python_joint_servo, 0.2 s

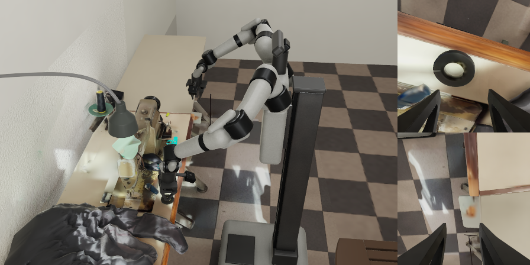R joints -56 81 -70 -105 -1 16 -58, 374 -378 107, 2 1 -100, 100 -6 2, 35. L joints -59 64 -77 -86 -54 -39 -30, 394 317 51, 12 -6 -99, -32 94 -9, 51. Camera 79 1577 1237, 12 -82 -56, -99 -14 0
right.servo_j([-0.976, 1.416, -1.218, -1.828, -0.015, 0.276, -1.009])
right.gripper.move(0.035)
left.servo_j([-1.037, 1.109, -1.346, -1.496, -0.949, -0.682, -0.527])
left.gripper.move(0.051)

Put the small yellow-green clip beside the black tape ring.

right.servo_j([-0.937, 1.281, -1.156, -1.714, -0.051, 0.287, -1.049])
right.gripper.move(0.036)
left.servo_j([-1.045, 1.189, -1.369, -1.562, -1.165, -0.678, -0.327])
left.gripper.move(0.052)
